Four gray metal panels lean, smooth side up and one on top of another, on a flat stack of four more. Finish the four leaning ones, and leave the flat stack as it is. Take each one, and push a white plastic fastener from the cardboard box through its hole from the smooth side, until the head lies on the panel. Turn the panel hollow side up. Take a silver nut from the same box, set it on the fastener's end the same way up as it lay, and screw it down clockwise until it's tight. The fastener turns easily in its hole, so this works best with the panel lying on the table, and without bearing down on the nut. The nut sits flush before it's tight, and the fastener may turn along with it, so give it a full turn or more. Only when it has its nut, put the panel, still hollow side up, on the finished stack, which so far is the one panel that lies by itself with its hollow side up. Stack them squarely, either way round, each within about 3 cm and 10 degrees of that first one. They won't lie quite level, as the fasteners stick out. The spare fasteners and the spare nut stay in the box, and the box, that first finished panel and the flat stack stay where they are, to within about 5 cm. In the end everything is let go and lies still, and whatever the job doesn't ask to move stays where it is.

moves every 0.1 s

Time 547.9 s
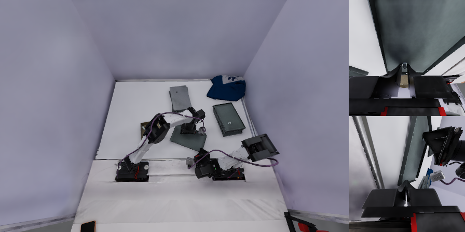C559 R545737325461552576495416555000 L515738356494600495485495401017

R502502500 L500489495500534497490
R502502500 L500491495500534497490
R502502500 L500491495500534498490
R502502500 L500490494500534498490
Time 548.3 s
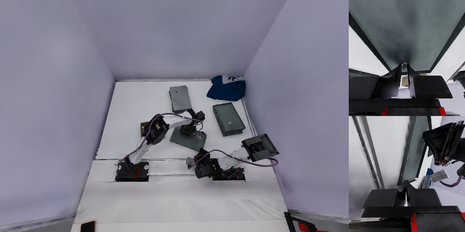C559 R545737325461552576495416555000 L514738355495600496458494410017

R502502500 L500491494500534498490
R502502499 L499490494499534498490
R502502499 L499490494499534498490
R502502499 L499489494499534498490
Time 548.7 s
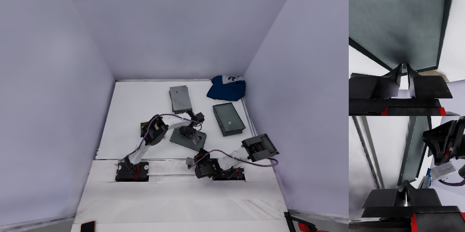C559 R545737325461552576495416555000 L514738355494600496433494426017

R502502500 L499491494499534497490
R502502500 L499491494499534497490
R502502500 L499491494499534497490
R502502500 L499490494499534498490
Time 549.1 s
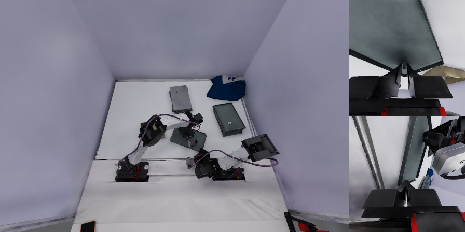C559 R545737325461552576495416555000 L514738355495600497415494448017

R502502500 L499489494499533498490
R502502500 L499488494499533498490
R502502499 L498490494499533498490
R502502499 L498492493499533497490
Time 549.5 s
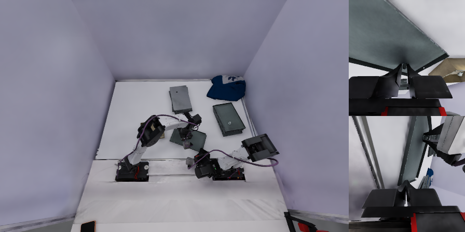C559 R545737325461552576495416555000 L514738355494600497403494475017

R502502499 L499492492499525497490
R502502500 L499492492499517497490
R502502500 L499492493499509498490
R502502500 L499492493498505498490
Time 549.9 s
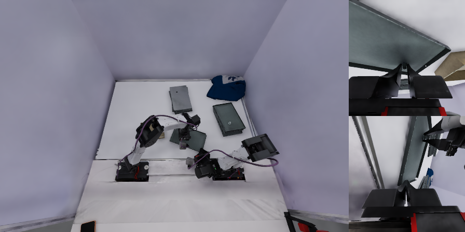C559 R545737325461552576495416555000 L514738355494600499401494491017

R502502500 L500500500500500500490
R502502500
R502502500
R502502499
R502502499
R502502499
R502502500
R502502500
R502502500
R502502500
R502502500
R502502500
R502502499 L500499500500500500528
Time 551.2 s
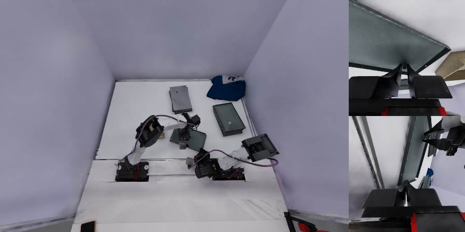C559 R545737325461552576495416555000 L514738355494600499401494491017

R502502499 L500499500500500500528
R502502499 L500494500500500498526
R502502500 L500488500500500495500
R502502500 L501489500501478495500
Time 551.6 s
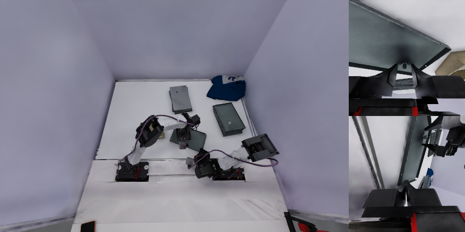C559 R545737325461552576495416555000 L514738355495600499401495490043

R502502500 L501489500501455496500
R502502500 L502489500502436496500
R502502500 L505490500501426497500
R502502500 L502496496499421498500
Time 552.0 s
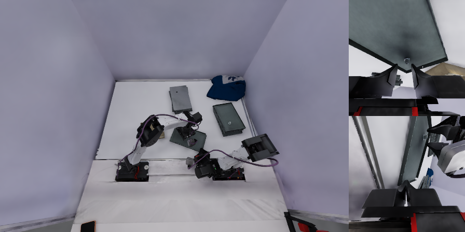C559 R545737325461552576495416555000 L515735358499600502420501440043

R502502499 L498500493497419500500
R502502499 L496499492497417500500
R502502499 L497496493497416500500
R502502500 L501495493498438500500
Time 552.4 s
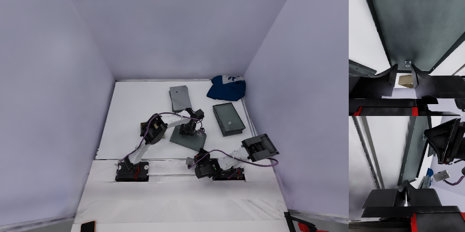C559 R545737325461552576495416555000 L514736358499600501483501401043

R502502500 L504496492498461500500
R502502500 L505498491498481500500
R502502500 L503500493498490500500
R502502500 L504499494498495500500
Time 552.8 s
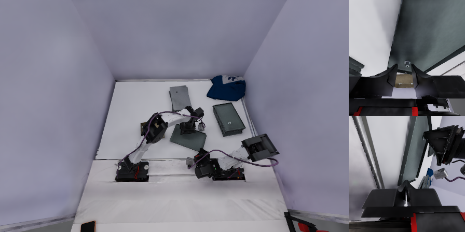C559 R545737325461552576495416555000 L514737357498600501508501400043

R502502500 L504498495
R502502499 L504498496
R502502499 L504497496
R502502499 L505496497
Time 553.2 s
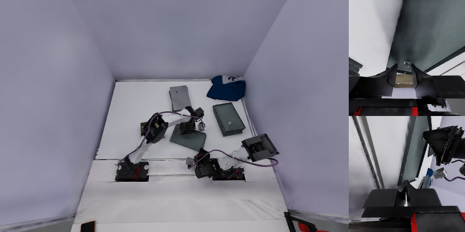C559 R545737325461552576495416555000 L514737357497600500510500401043

R502502500 L505497497
R502502500 L504498497
R502502500 L502500497
R502502500 L500501497
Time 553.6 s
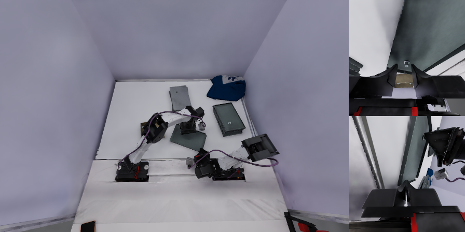C559 R545737325461552576495416555000 L515736357498600499510499401043

R502502500 L501501498
R502502500
R502502499
R502502499
R502502499
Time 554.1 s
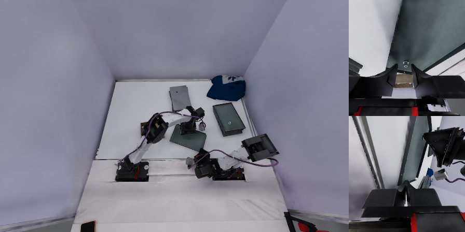C559 R545737325461552576495416555000 L515736356498600499510499400043

R502502500
R502502500
R502502500 L501502499
R502502500 L503504497500502500500
R502502500 L503507498499502501491
R502502500 L502509498499501502491
R502502499 L500510499499501502492
R502502499 L501506501
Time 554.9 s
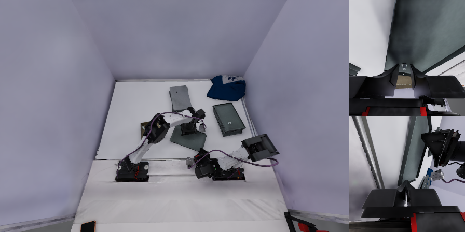C559 R545737325461552576496416555000 L515738355496600498509498400035

R502502499 L501503501
R502502500 L500503501
R502502500 L500503501
R502502500 L500503501
R502502500 L500503501
R502502500 L500503501
R502502500 L500503501
R502502499 L500503500
R502502499 L500503500
R502502499 L500503500
R502502500 L500503500
R502502500 L500503501
R502502500 L500503501
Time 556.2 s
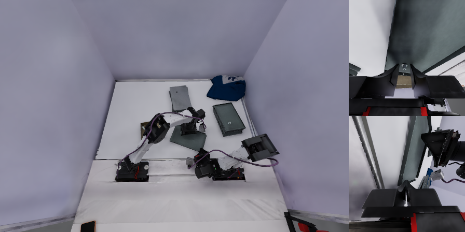C559 R545737325461552576496416555000 L515738355496600498509498400035

R502502500 L500503501500500500465
R502502500 L500502500500500500465
R502502500 L500502498498500500478
R502502499 L500502499499500500482
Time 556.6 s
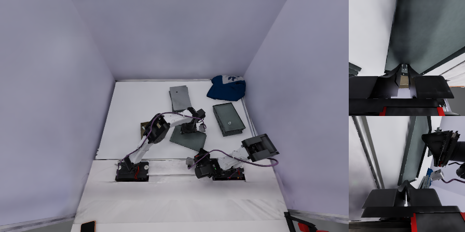C559 R545737325461552576496416555000 L516738356496600498509499400019

R502502499 L500502499499500500482
R502502499 L500502499499500500482
R503502500 L500500499
R503502500 L500499499
R503502500 L500498499499508500490
R502502500 L500498498499516500490
R503502500 L500497498499524500490
R502502500 L500497497499529499490
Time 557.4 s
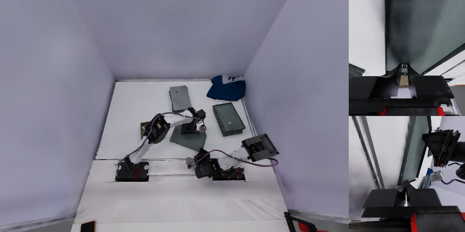C559 R545737325461552576496416555000 L516738356495600498497498400019

R502502500 L500497497499531499490
R502502500 L499497497499532499490
R502502499 L499495497499532498490
R502502499 L499494497499533498490
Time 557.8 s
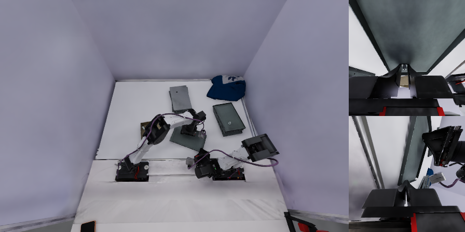C559 R544737325461552576496416555000 L516738355495600498470496405019

R502502500 L499492497499533498490
R503502500 L499492497499533498490
R502502500 L498491497499533498490
R502502499 L498491497499533498490
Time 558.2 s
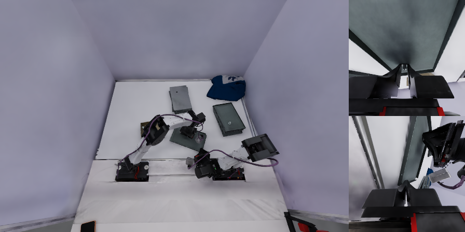C559 R544737325461552576496416555000 L515738355494600498444495417019

R502502500 L498491497499533498490
R502502500 L498491497499533498490
R503502500 L498491497499534498490
R502502499 L497490497499534498490
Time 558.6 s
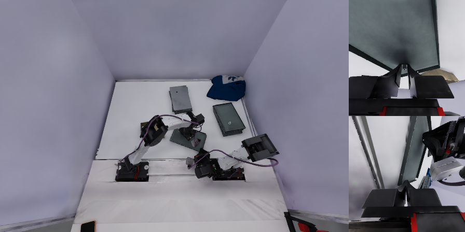C559 R544737325461552576496416555000 L515738355495600498423494436019

R502502499 L497490497499534498490
R503502500 L497490497499534498490
R503502500 L497492497499534498490
R503502500 L497491497499534498490
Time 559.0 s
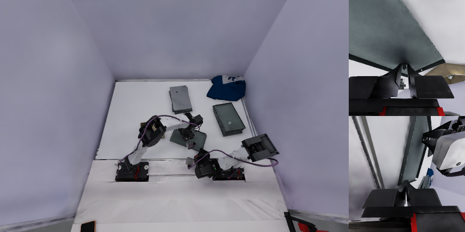C559 R544737325461552576496416555000 L515738354495600498408494461019

R503502500 L497489497499534498490
R503502500 L497491497499533498490
R503502500 L497491497499524498490
R502502500 L498491497499516498490
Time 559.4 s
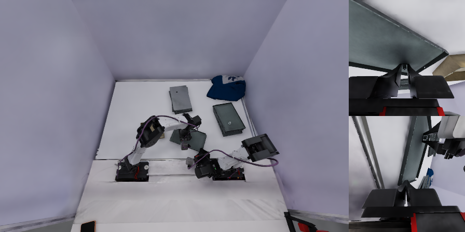C559 R544737325461552576496416555000 L514738354494600499401494486019

R503502500 L498491498498509498490
R503502500 L498491498498506497490
R502502500 L500500500500500500490
R503502500
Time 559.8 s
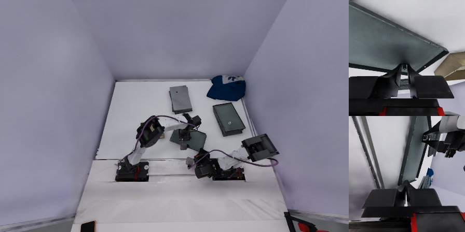C559 R544737325461552576496416555000 L514738354493600499401493489019

R502502500
R502502500
R502502500
R502502499
R502502499
R502502499
R503502500
R503502500
R503502500
R503502500
R503502500 L500499500500500500520
R503502500 L500498500500500500520
R503502500 L500497500500501500519
R503502500 L506496501500502497500
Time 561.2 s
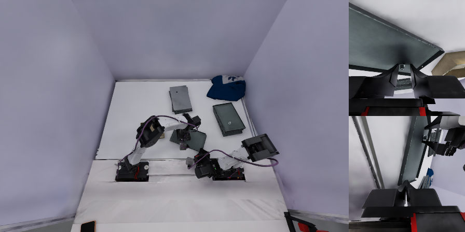C559 R544737325461552576496416555000 L512738354490600499401490488036

R503496500 L507481501500502497500
R503491500 L507466501500502497500
R502489500 L507461501500502497500
R501485501 L488463499500497498500
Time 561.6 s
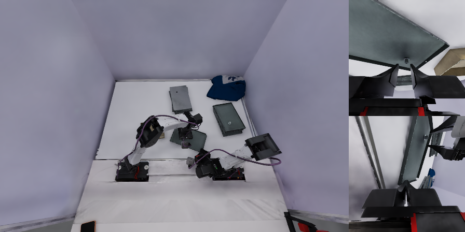C559 R545736325461555574495419558000 L516733356495600500401495488037

R499481502502501497500 L466470495499491500500
R498479503503501498500 L455473494499488500500
R495477504502501500500 L449470495500485499500
R491475505501502503500 L448470499501482498500
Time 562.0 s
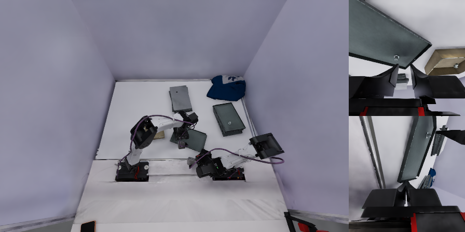C559 R547735324463559572492421561000 L506729353494600498403494479037

R487474505501502504500 L452474499501483499500
R484474506500502505514 L452475498502483499500
R483476507498502504507 L452476498502482499500
R483477507498502504506 L452478497501483499500
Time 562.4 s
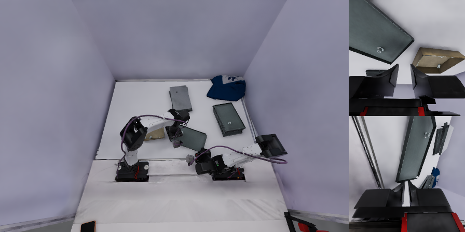C559 R545733324464563569497426567007 L494725353496600498407495463037

R479478507496502506500 L451477498501482498500
R477479507494502507500 L449478497501482499500
R477480508494503507505 L451480494500484500500
R474480509492503509509 L450480493500484500500
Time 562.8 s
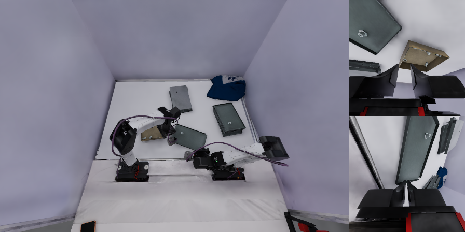C559 R543732325466570563503434575008 L481721354498600499415498447037

R471482508490502509508 L449480492500483500500
R472483509491502509500 L451482491500484500500
R469483509490502510505 L450481491500483500500
R467483509490502511505 L449482490499483500500
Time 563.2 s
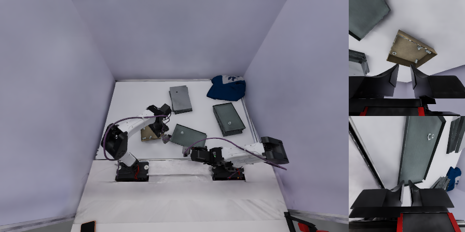C559 R540733326467578553511447584016 L469717354499600501425500434037

R467482510491502512500 L451484490499484500500
R463481511489503513505 L465488489498490501500
R461482511487504515505 L479492488498495501500
R458482513485505516509 L489495489
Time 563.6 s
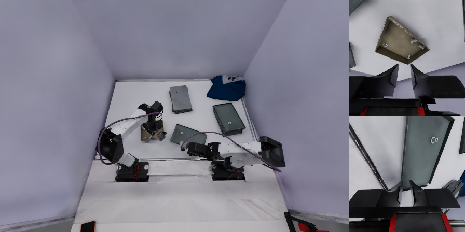C559 R535733326465584541519464591023 L460714354500600501433500425037

R457482513484506517506 L492495490
R463481512490503514500 L492495490
R464481512491503514505 L492495490
R467482513493503513505 L492495492
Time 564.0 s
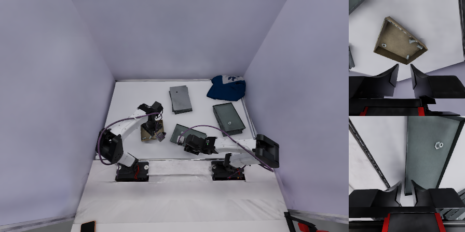C559 R529734326461588527527483595030 L459714353499600499433499425037

R468483515494504513500 L494496494
R471482516498503511500 L497498497
R472483516499502511500
R472483517500502511500
